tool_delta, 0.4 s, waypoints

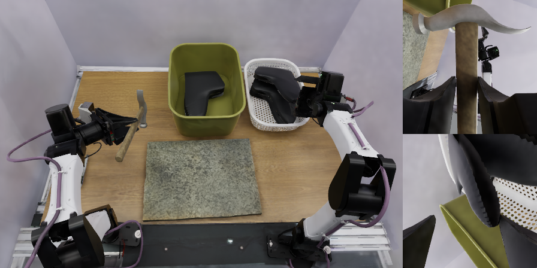R 355 739 632, 8 61 79, -9 79 -61, 85. L -190 682 452, 72 26 64, 4 -94 34, 28. Camera 940, 2 85 52, 100 -2 0

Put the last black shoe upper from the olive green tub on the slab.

R480522471476496467501 L500500500500500500472
